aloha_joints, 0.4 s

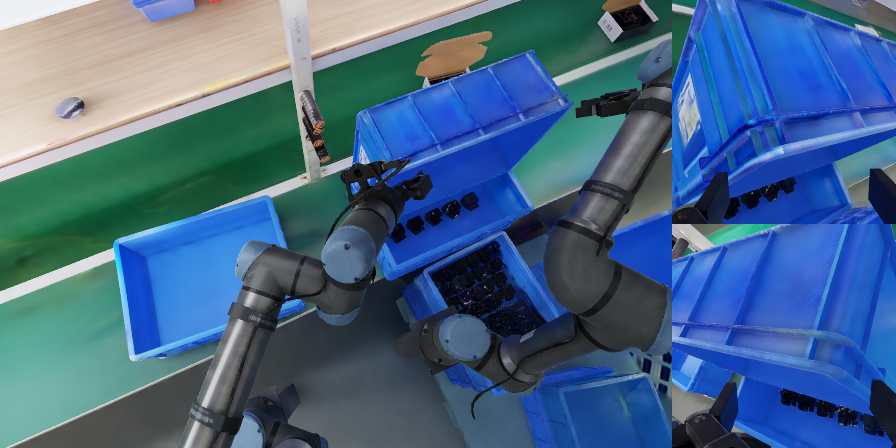R joints -144 -107 -52 -133 140 -74, 359 -681 528, 47 64 -60, 33 -76 -56, 88. L joints -131 -86 -93 -39 81 -38, 355 -239 532, 49 -63 -60, -32 -77 55, 88. Camera 91 20 1270, 29 -12 -95, -39 -92 0
[-2.293, -1.493, -1.621, -0.687, 1.418, -0.659, 1.00, -2.509, -1.859, -0.910, -2.325, 2.437, -1.300, 1.00]

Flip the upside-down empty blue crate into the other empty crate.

[-2.350, -1.475, -1.655, -0.681, 1.508, -0.683, 1.00, -2.540, -1.787, -1.033, -2.227, 2.431, -1.301, 1.00]
